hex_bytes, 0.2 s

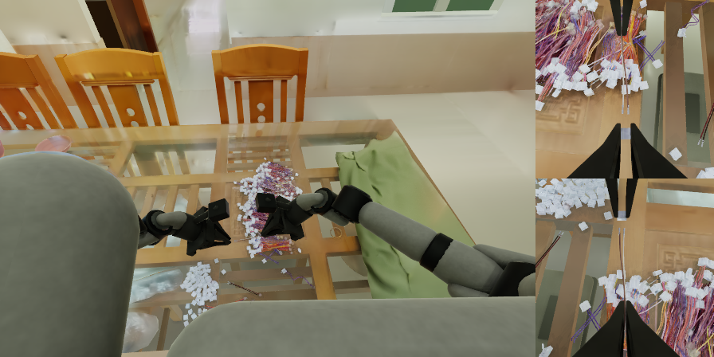R -7 589 366, -70 71 -11, -16 0 99, 1. L -107 592 347, 69 71 11, 16 -1 -99, 8. Base. Camera 654, 0 73 69, 100 0 0

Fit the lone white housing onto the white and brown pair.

800800800800800800FFF83380682C7FB8017F7FFF800800800
